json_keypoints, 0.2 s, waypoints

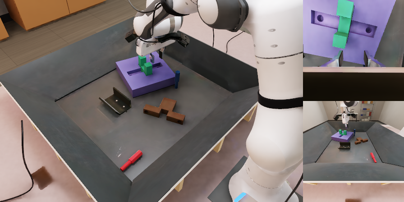R 621 -177 138, 0 0 -100, -11 -99 0, 44. Camera -19 480 803, 50 -49 -72, -70 -72 0
{"arm": {"points": [621.2, -177.3, 257.5, 624.2, -145.2, 137.6, 617.4, -209.1, 137.5]}}

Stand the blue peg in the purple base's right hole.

{"arm": {"points": [593.1, -187.1, 259.0, 594.3, -154.5, 139.0, 593.0, -219.7, 139.0]}}
